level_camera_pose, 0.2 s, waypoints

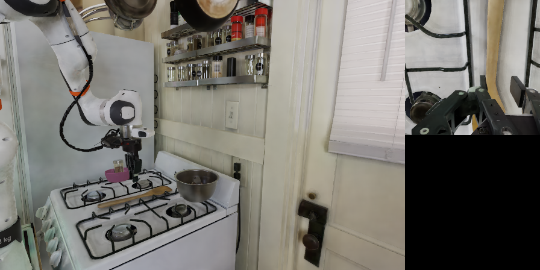R -271 329 871, 3 100 -1, -58 2 82, 34. Camera 451, 0 17 99, 100 -2 0
R432582468503600499442502582034

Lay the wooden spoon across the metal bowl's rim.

R434585469500600500442500581034
